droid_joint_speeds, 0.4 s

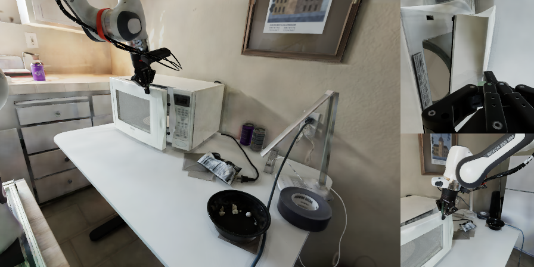R joints 38 6 -13 -122 -1 143 -78, 569 261 292, 25 9 -96, -94 -21 -26, 0. Camera 75 -511 461, 70 61 -37, 68 -73 8

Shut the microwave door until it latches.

[-0.08, 0.17, -0.01, 0.18, 0.04, 0.09, -0.06, 1.00]
